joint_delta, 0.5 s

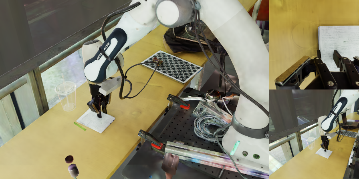R joints 1 50 5 -100 4 140 1, 599 82 16, -18 9 -98, 1 100 9, 34. Camera -76 817 936, 44 -65 -62, -83 -56 0

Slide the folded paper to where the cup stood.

R496473502493492476481552
